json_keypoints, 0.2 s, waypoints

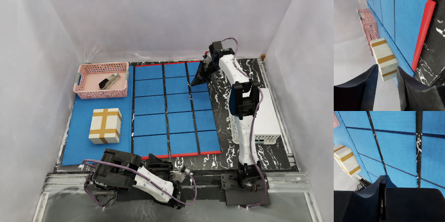R 475 -106 119, 15 62 -77, -15 -75 -64, 0. L 85 95 86, 93 5 -36, -36 2 -93, 27. Camera -200 -12 960, 52 4 -85, 0 -100 -5
{"right": {"points": [458.0, -181.1, 211.5, 477.0, -98.7, 125.9, 473.9, -113.7, 113.1]}, "left": {"points": [-26.9, 88.9, 129.4, 76.5, 95.1, 64.3, 93.5, 94.4, 108.6]}}

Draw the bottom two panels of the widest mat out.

{"right": {"points": [458.2, -179.8, 207.3, 476.2, -97.0, 121.6, 473.2, -112.1, 108.8]}, "left": {"points": [-25.0, 85.3, 147.4, 75.7, 92.2, 78.3, 94.4, 93.1, 122.1]}}
